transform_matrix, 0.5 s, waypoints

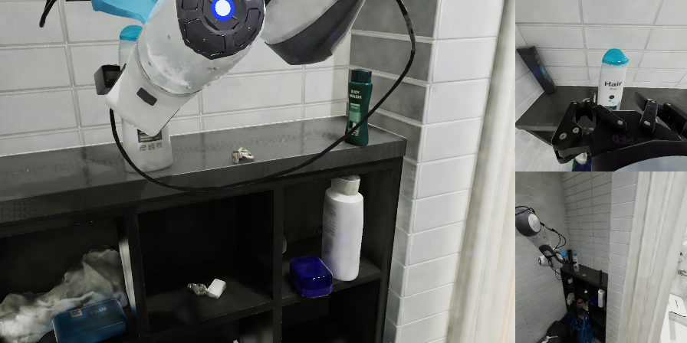R 810 96 426, 86 -39 -32, -41 -91 0, 88. Camera 250 490 545, 62 -70 -36, -75 -66 -1
matrix: 0.289 -0.412 0.864 0.810 -0.130 -0.911 -0.391 0.096 0.949 0.000 -0.316 0.426; gripper: 0.088

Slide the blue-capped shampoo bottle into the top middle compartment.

matrix: 0.285 -0.409 0.867 0.848 -0.125 -0.912 -0.390 0.084 0.950 0.003 -0.311 0.420
